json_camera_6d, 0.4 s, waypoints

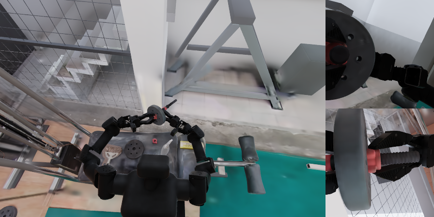R -25 34 1297, -83 -48 28, 22 -75 -63, 31. L -71 68 1250, 93 -23 30, 3 84 54, 42. Camera 1400, 2 -55 -84
{"right": {"position": [-0.025, 0.034, 1.297], "rotation": [-0.510, 0.461, -0.726, 0.220, -0.746, -0.628], "gripper": 0.031}, "left": {"position": [-0.071, 0.068, 1.250], "rotation": [0.372, 0.493, -0.786, 0.033, 0.840, 0.542], "gripper": 0.042}}

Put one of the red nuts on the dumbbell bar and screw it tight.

{"right": {"position": [-0.021, 0.032, 1.300], "rotation": [-0.519, 0.453, -0.725, 0.221, -0.748, -0.626], "gripper": 0.020}, "left": {"position": [-0.071, 0.062, 1.253], "rotation": [0.360, 0.618, -0.699, -0.101, 0.771, 0.629], "gripper": 0.000}}
